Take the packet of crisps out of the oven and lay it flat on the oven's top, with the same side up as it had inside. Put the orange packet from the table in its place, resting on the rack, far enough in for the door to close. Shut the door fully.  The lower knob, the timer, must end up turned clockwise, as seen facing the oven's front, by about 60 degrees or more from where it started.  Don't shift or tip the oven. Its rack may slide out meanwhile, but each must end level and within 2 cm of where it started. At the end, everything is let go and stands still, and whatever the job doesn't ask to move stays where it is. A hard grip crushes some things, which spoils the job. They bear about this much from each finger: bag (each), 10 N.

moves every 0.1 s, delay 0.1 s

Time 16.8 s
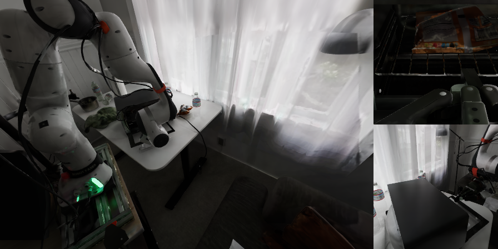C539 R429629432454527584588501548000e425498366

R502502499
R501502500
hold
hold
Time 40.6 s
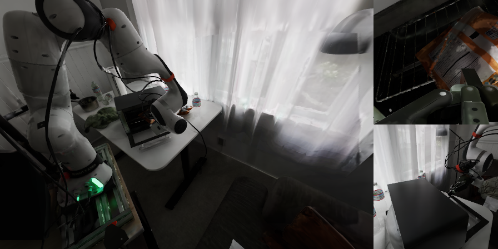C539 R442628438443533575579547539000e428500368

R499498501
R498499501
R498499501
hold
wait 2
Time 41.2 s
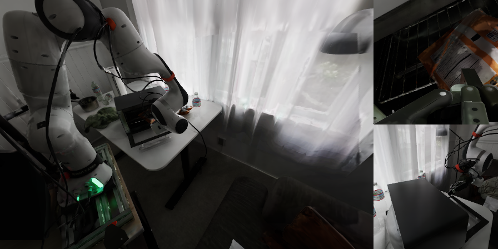C539 R441628438443533575579548539000e428500368

hold
hold
hold
hold
R503503501495501505540
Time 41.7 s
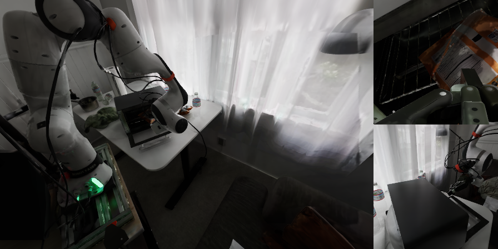C539 R441628439442533575578548539002e428500368

R506506502490502511540
R508509504486503515540
R510512505484503517540
R511516506483503518531
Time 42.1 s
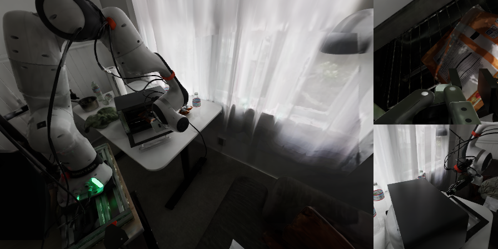C539 R443628439440534573572564529037e428501369

R511519506483502519522
R510520507483502519512
R510520508483502520500
R509520508483502520500
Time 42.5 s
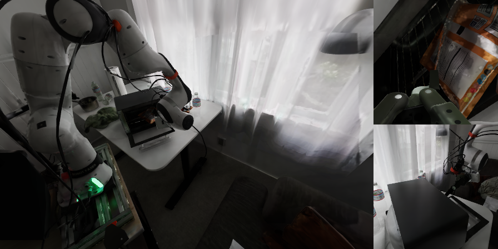C539 R446631440437535569559580513055e431504371

R509519508483501520500
R509519508483501520500
R509519508483501520500
R509519508483501520500
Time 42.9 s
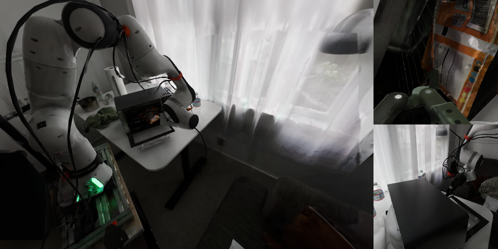C539 R448633441433535565544590498055e435507374

R509520508483502520500
R500522513488501519500
R492523517492500517500
R482521521497499513500
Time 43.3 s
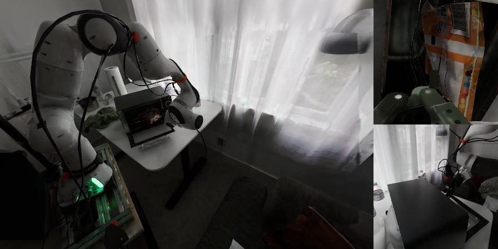C539 R449636444429531563527595484055e439512377

R479517524499499509500
R480512524501500505500
R487508519502500503500
R491506517
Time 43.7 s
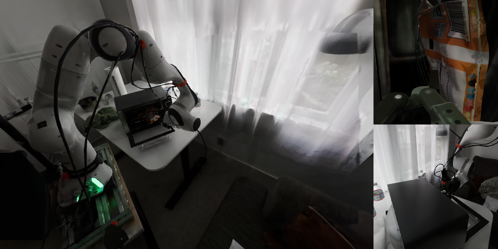C539 R442639449425526561520597483055e440516380

R494506515
R494506514502502502500
R494507513
R493508513
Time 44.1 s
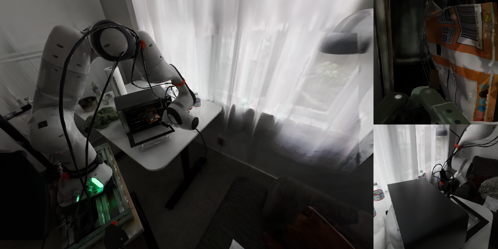C539 R440638451425525561519597485055e440517381

R492509512
R492509512
R493509511
R495509508
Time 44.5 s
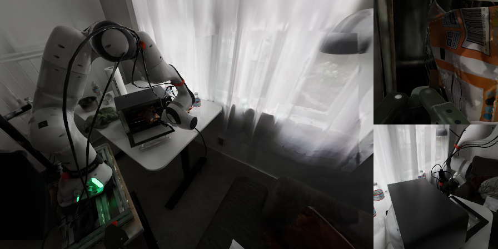C539 R438638453424523561518597485055e440517382

R497509506
R498510505
R499510505
R499510505
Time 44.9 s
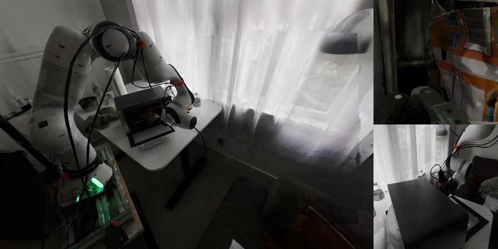C539 R438638454425523561518597485055e440517383

R499509504
R499507502
R500505501
R501502499
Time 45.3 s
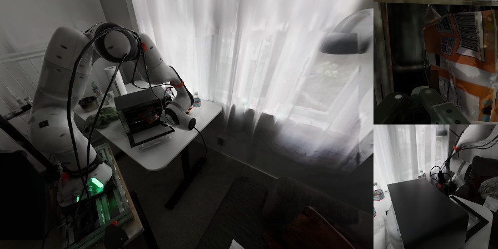C539 R437641455425523562517597484055e440518384

R502500499
R503499499
R502499499
hold
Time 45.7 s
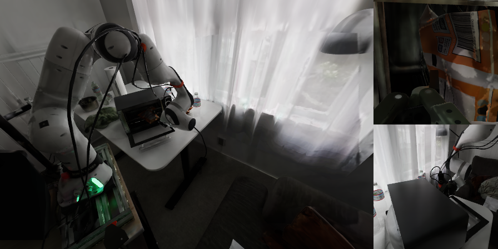C539 R437641455426524562518597485055e440518384

hold
R499498501
hold
hold
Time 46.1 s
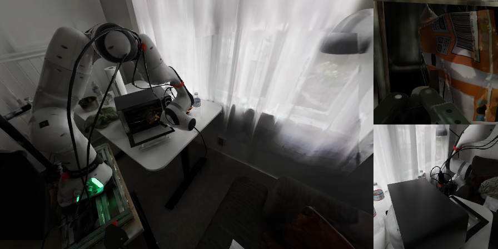C539 R437641455425524562518597485055e440518384

hold
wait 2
R500494500500500501490
R500489500500500501490
R500485500501500502489
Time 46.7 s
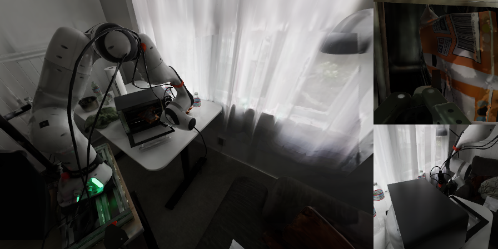C539 R437640455425524562519597485044e439518384

R499482500
R499485499506500508493
R498489498510500514500
R500494497508500513500
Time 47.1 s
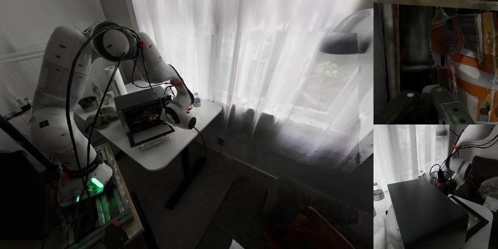C539 R436636456424518562514598490036e440518383

R503502498506501509500
R502504500504501505500
R501502502503500503500
R499500504502500502500
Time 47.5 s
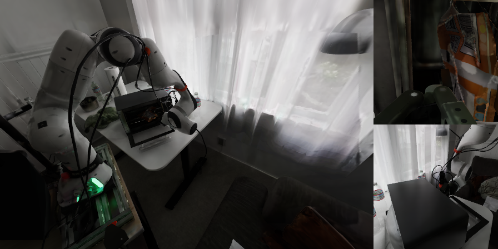C539 R437636454424511564508599493036e443521383

R499499504
R500499502
hold
hold
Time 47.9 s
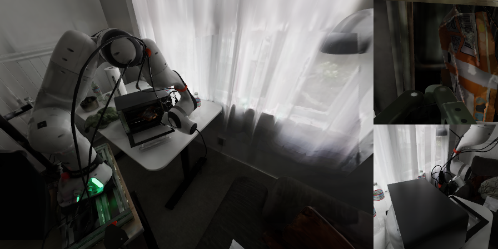C539 R437636455424509564507600494036e444522383

hold
hold
hold
hold
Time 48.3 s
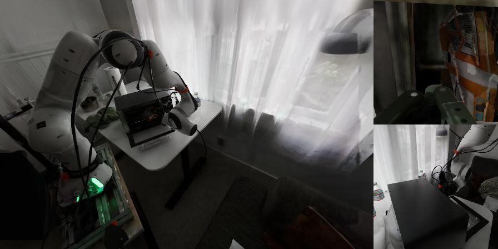C539 R437636455424508564506600495036e444523383

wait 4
R497500501
R495499503
R495499503
R496500502
R497500501
R498500501
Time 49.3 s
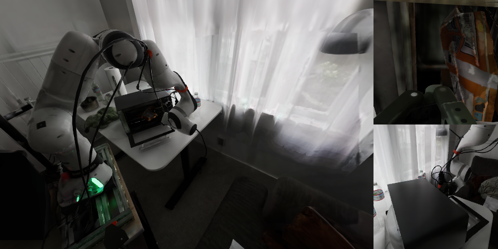C539 R436636456423508564506600495036e444523383

hold
hold
hold
hold
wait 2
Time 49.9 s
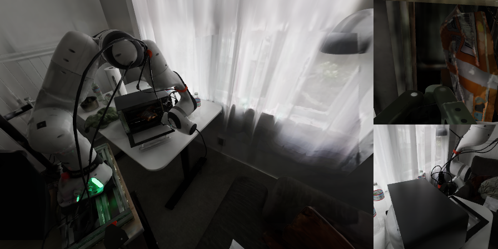C539 R436636456423508563506600495036e444523383

hold
hold
hold
hold
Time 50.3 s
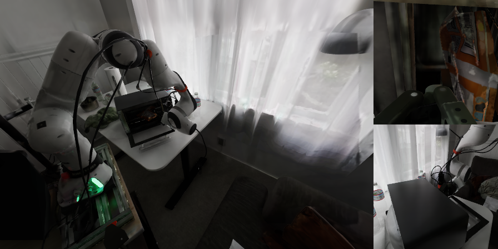C539 R436636456423508564507600495036e444523383

hold
hold
hold
hold
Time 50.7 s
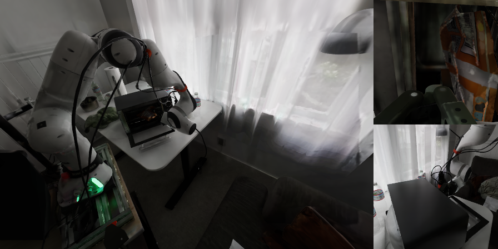C539 R436636456424509564507600494036e444522383

hold
hold
R501501500500500500486
R501501500500500500486
R500501500500500500490
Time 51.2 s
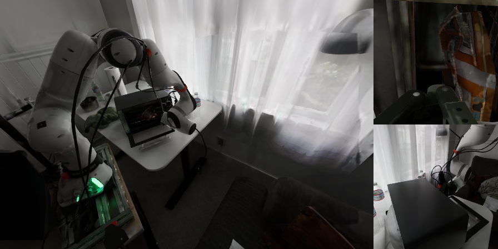C539 R436636456424509564507600494022e443522383

hold
hold
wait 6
R505494491502499503500
R510488481505499506500
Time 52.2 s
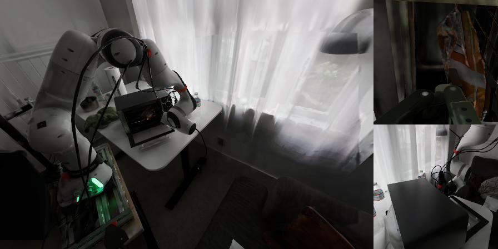C539 R436636456424509564507600494022e444522382

R517486469505500506500
R522487458504501505500
R523491455504501504500
R521492453504502503500
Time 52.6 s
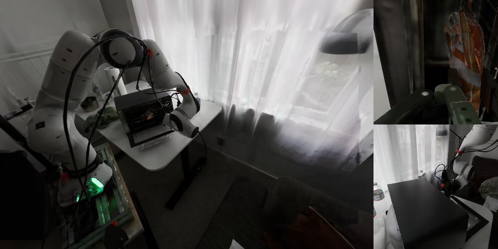C539 R442633448425505566503600496022e446522379

R519493453504502502500
R517493454503502501500
R514481454503504501500
R512469454503507501500
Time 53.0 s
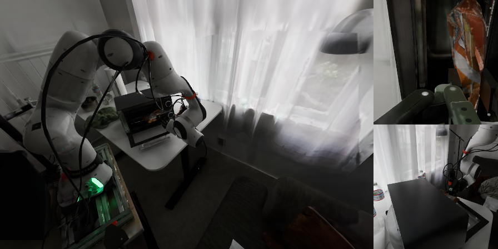C539 R449632435429504570501600496022e448520373

R501449468504510500500
R490433482504512500500
R481422495503513499500
R476417503503514499500
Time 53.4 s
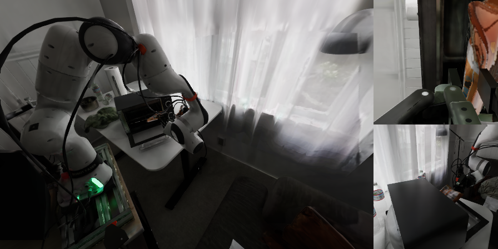C539 R450617429439500579500600500022e440509364

R474417506501515500500
R475421505499516500500
R480444502498512500500
R486465499498507500500
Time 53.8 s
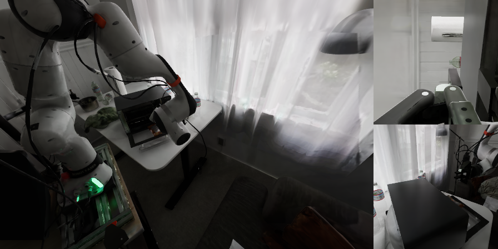C539 R445598431449499586500600501022e426496357

R492483497498504500500
R498494498
hold
R502500500
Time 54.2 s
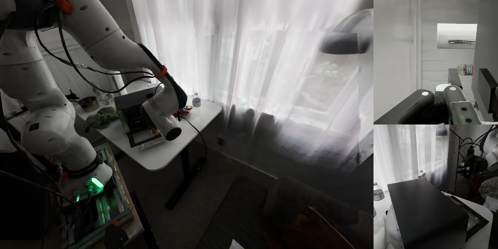C539 R443594430452500588500600500022e417491352

R502499500
R502499500
R502499500
R502498500
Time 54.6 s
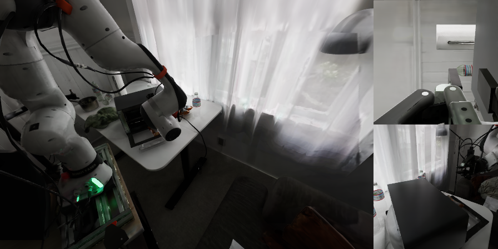C539 R443594430452500588500600500022e417491352

R502498500
R502498500
hold
hold
hold
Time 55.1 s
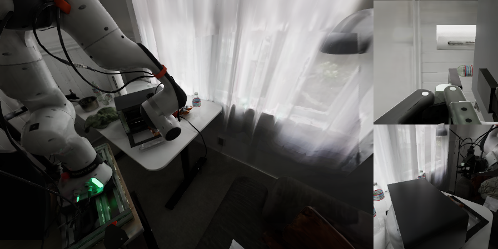C539 R443593430452500588500600500022e416491352

hold
hold
R501506499500496493478
R502512498499492485478
R502517497498489479481
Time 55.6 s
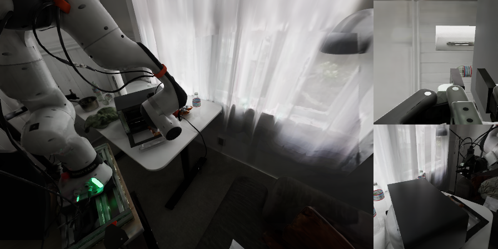C539 R445594430452503587504600499009e416491352

R501519498498486475491
R499520499498485474500
R498520499498484473500
R497520498498484473500
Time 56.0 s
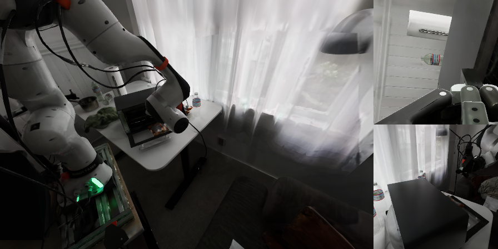C539 R447600429444520580531595497000e415491353

R497520497499484473500
R498519497499484473500
R498520496499484473500
R498520496498484474500
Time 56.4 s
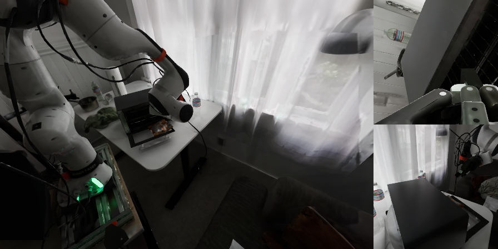C539 R448605429442535574552586500000e413490353

R497519496498484474500
R497519496498483474500
R497519496498483474500
R497519496498483474500
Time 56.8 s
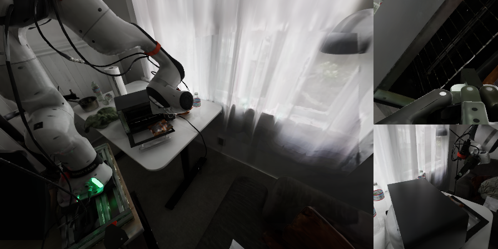C539 R451610429445552565571570505000e410489353

R496520495498483474500
R494520494498483475500
R492521493498483475500
R492521492498484475500
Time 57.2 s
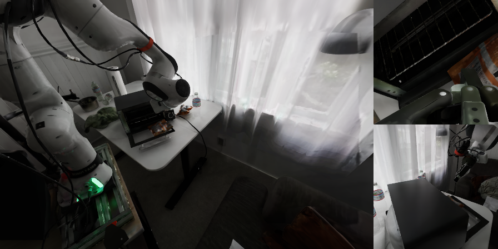C539 R453615429452567557586549514000e406488353

R492521491498483475500
R490515491499487482500
R490514492498487484500
R491514491498487485500
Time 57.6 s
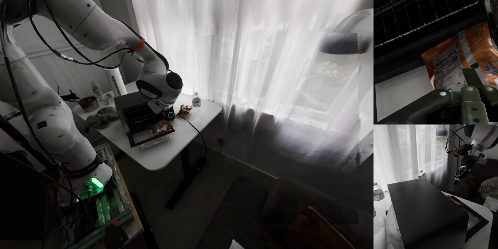C539 R454619428462577552593531521000e403487352

R492515492498487484500
R491515493498487485500
R491515493498488485500
R491514493498488485500
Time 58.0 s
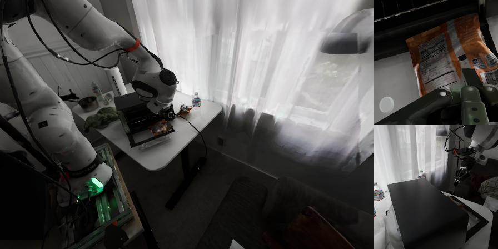C539 R456622428471583548595517528000e401487352

R490512493498489488500
R489509494499491492500
R489507495499493496500
R489505495500494498500
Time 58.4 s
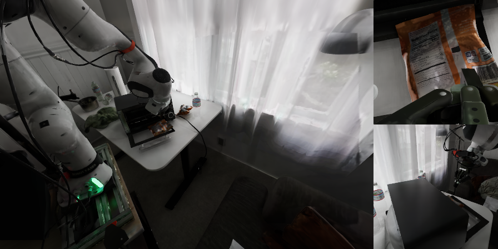C539 R456624427477586545594508532000e399487351

R489505496500494499500
R489505496500494499500
R489505496500495499500
R490505497500496500500
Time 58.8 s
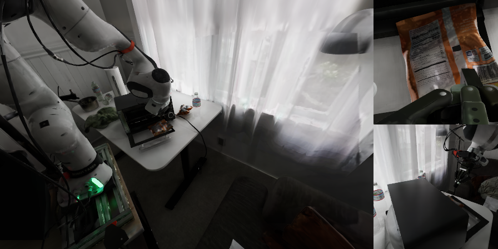C539 R455625426477586545593507535000e399486351

R494503498
R497501499
hold
hold
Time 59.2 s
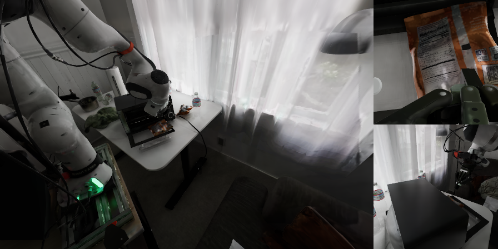C539 R453626426476587544593507537000e399486351

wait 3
R497507513500498499500
R494515525500497498500
R492523537500495497500
R494523533499496497500
